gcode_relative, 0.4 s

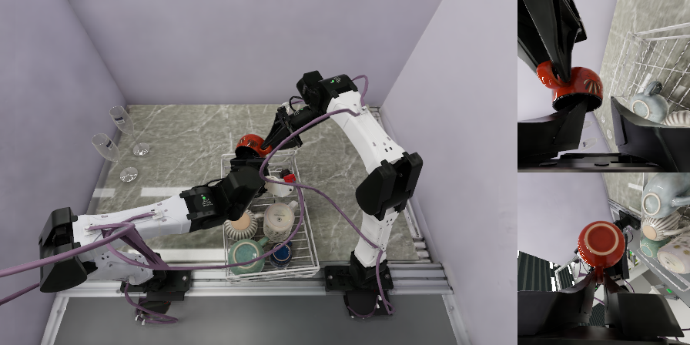R 274 -21 327, -27 87 -42, -33 -49 -80, 13. L 261 21 270, 86 -38 -35, -45 -25 -86, 47. Camera -119 10 854, 51 -2 -86, -1 -100 1

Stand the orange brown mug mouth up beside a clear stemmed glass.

T1 G91 G1 X0.0 Y0.0 Z0.0 A0.0 B0.0 C0.0 S0.0
T2 G91 G1 X0.6 Y-0.1 Z0.5 A0.1 B-0.2 C0.2 S3.9
